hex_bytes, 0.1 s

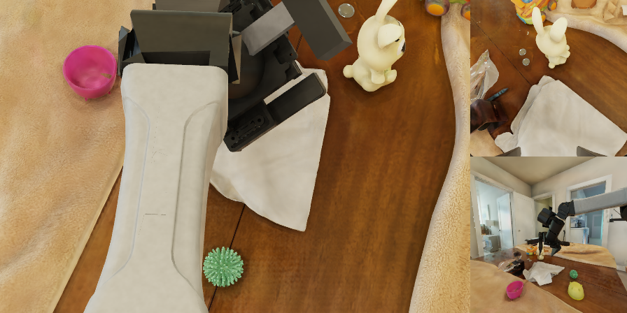R 5 657 408, 42 78 46, 49 24 -84, 68. Camera 766, 0 89 46, 100 0 0

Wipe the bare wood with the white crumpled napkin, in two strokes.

800800800800800800108
